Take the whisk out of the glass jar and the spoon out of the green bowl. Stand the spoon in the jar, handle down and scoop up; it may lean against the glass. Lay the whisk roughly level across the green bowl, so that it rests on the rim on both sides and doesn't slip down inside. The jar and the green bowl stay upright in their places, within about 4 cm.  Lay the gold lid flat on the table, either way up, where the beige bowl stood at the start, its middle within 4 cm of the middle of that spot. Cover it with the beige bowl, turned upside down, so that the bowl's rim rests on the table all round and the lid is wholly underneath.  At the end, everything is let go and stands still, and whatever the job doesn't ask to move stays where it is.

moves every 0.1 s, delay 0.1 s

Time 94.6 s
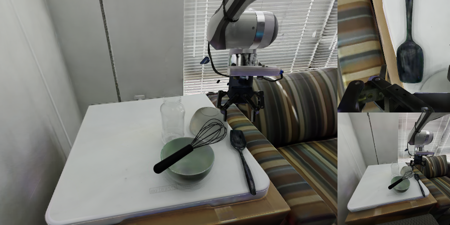C531 R554592380496591459400500508087e575466308

R500523490500500499484
R500523492500500500487
R499517495
R498510496
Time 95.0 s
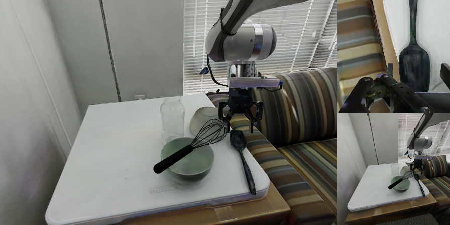C531 R555599377498591459400501508072e574469308

R498513494
R498512496
R499509498
R499506498
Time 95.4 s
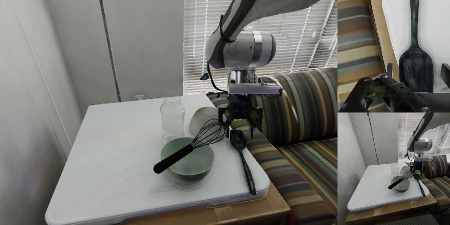C531 R554603375498591459400501508072e573470308

R499507497
R499509497
R499508498
R498508498
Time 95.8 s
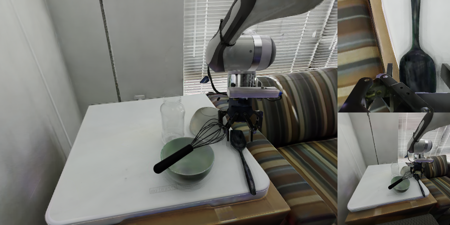C531 R555606374497591459400501508072e573471308

R498505499
R499503500
hold
hold
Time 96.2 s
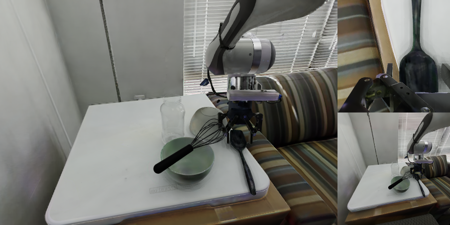C531 R554608373497591459400501508072e572472308

hold
R499500500500500500460
R499500500500500500460
R499500500500500500460
R500500500500500500460
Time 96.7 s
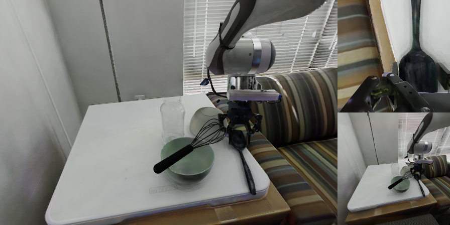C531 R554607373497591459400500508056e572472308

R500500500500500500460
R500500500500500500460
R500494500500500500460
R500488500
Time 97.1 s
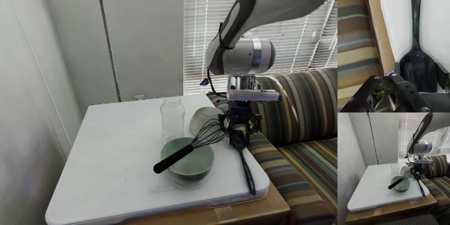C531 R554607373497591459400500508054e572471308

R500472499
R501461498
R501472498
R501491498
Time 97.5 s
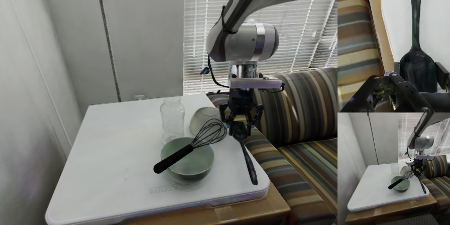C531 R554596374496591459400500508054e573466306

R503506499
R501504500
R498497501
R500497500
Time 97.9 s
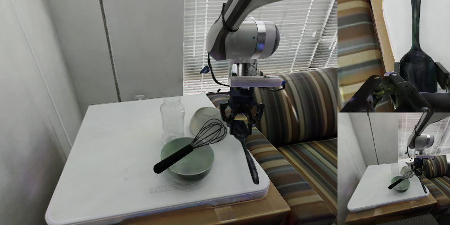C531 R554597373497591459400500508054e574465305

hold
hold
hold
hold
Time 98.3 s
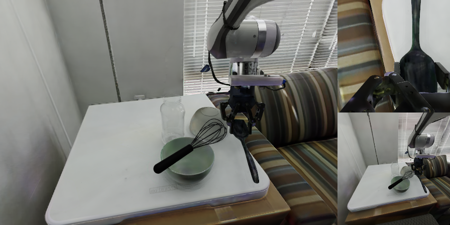C531 R554596373497591459400500508054e574463305

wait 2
R496484505504495505490
R491468509509490509490
R489457509510489512490
R490461506509488511490
R493469508509488511490
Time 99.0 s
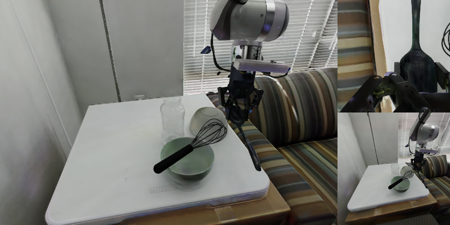C531 R550583377490595469401487493054e578454300

R492469508510488511490
R490466507510489512490
R490466507510489511490
R491468507509488511490
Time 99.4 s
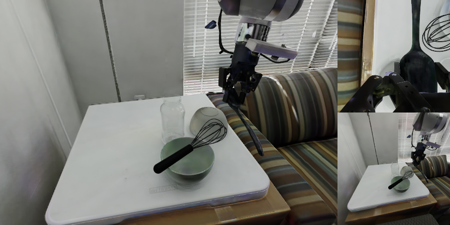C531 R546570381479596480407474472054e584443296

R491468507509488511490
R491468508509488512490
R490468508510488512490
R490468507510489512490
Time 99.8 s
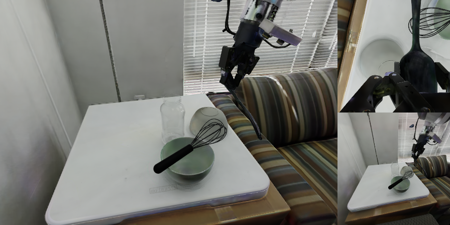C531 R542556385467594489420465452054e592435294

R490468507509489512490
R490468507509488512490
R490468509509488512490
R490468509510488512490
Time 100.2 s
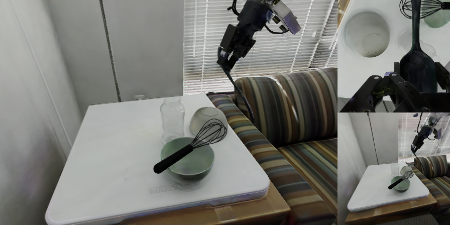C531 R538542389453588494436461433054e600429292

R489467508510488512490
R489467508509488512490
R488466508509488512490
R486468507509488512490
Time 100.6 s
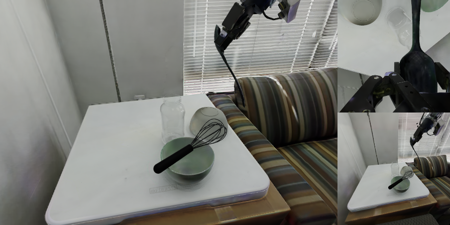C531 R534528392440580497456463418054e607426292

R484471504509488512490
R480476502509488512490
R479478501509488512490
R475482498509488512490
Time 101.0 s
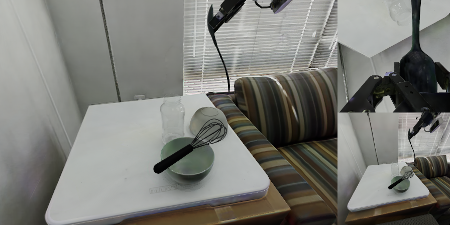C531 R527516394428569495478470407054e609425293

R473485496509488511490
R469492493510488511490
R467495491510489512490
R469498490508490512490
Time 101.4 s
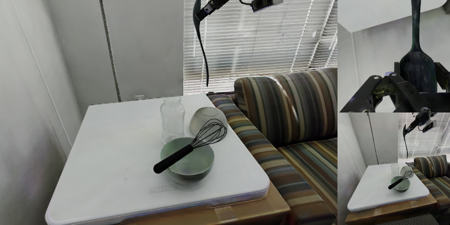C531 R515511391419558490500483402054e607427295

R474499492507491510490
R479498494506492507490
R488498497503496504490
R491500498502497504490
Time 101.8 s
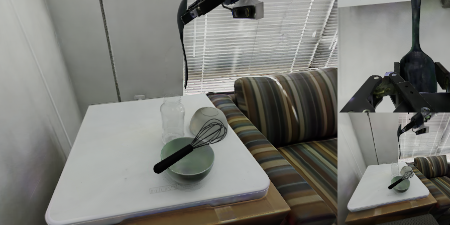C531 R505511387414549485514493401054e603430297

R491502498502497504490
R489504497502497504490
R490503498502498503490
R492500498502498503490
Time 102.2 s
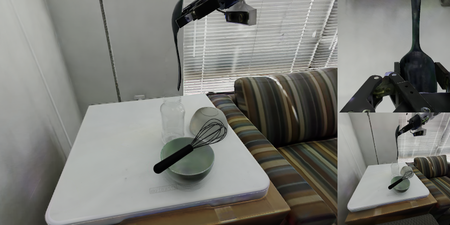C531 R502513386413546482518496402054e601431298

R494501499502498503490
R493502498502498503490
R493502498502498503490
R494500499501498502490
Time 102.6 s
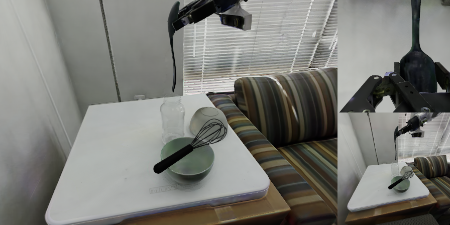C531 R499514385412544481521500402054e600432299

R497499501
R499499501
hold
R499498500
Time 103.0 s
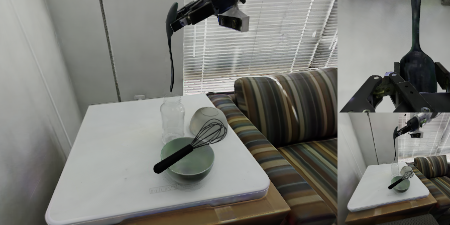C531 R498514385412543480522501403054e599433299

hold
hold
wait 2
R500515500
R499530500
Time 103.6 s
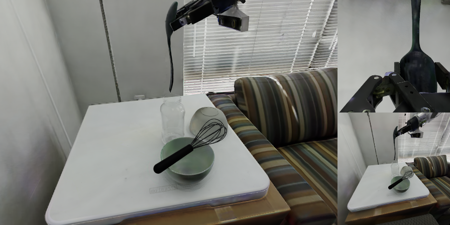C531 R498514385412543480522501403054e598434300

R499531500
R499528501
R500526501
R500536501
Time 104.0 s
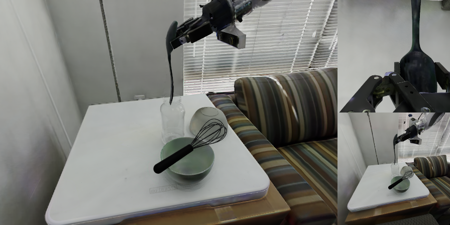C531 R498526384412543480522501403054e595438302

R499539500
R498535501
R499532502
R500520501
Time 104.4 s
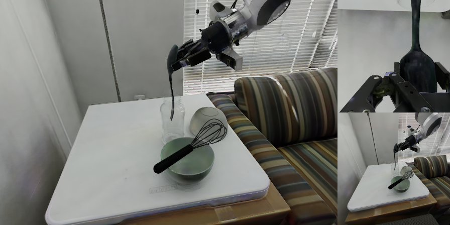C531 R498542384412543480522501402054e590444306

R499517501
R499515501
R500522501
R500520501
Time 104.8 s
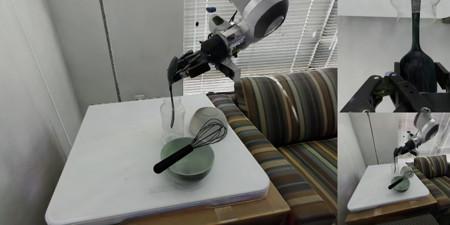C531 R498550384412543480522501403054e588448308

R499510501
R499507501
R499508500
R500509501
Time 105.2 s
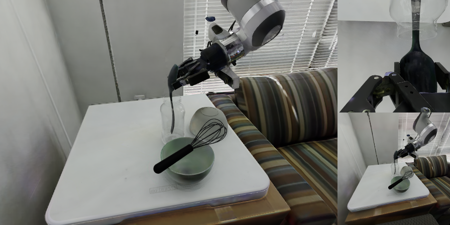C531 R498555384412543480522501403054e586451310

R500508501
R500507501
R500508500
R499506500
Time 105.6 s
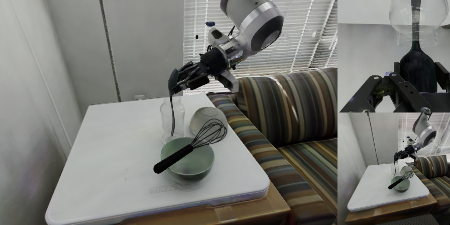C531 R498558385412543480522501402054e586453311

R499502500
hold
hold
hold
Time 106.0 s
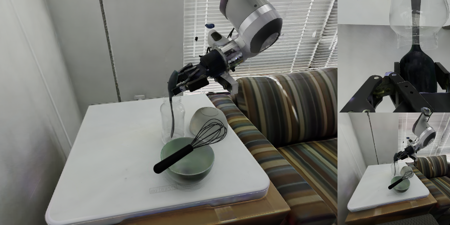C531 R498559385412543480522501403054e585453311

hold
R501500500500500500524
R501500500500500500524
R500500500500500500524
R500500500500500500517
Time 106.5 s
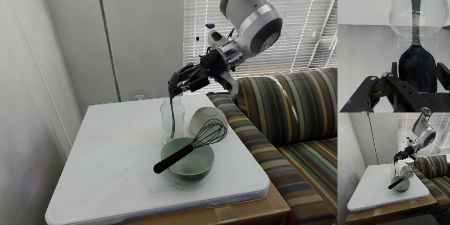C531 R498559385412543480522501402065e586453311

R510489502500500500508
R519477504
R526469505
R525471504
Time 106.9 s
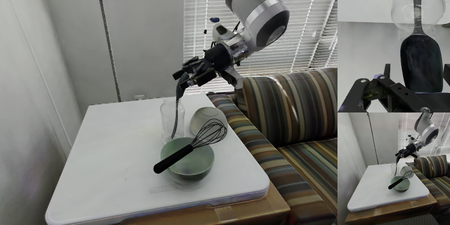C531 R503553386412542481522501402078e588449310

R523477503
R522476503
R514484502
R505495500
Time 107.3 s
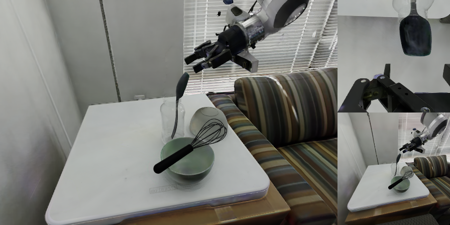C531 R512542388411542481522501402078e594442309

R498506498
R498504499
R500498502
R501498501
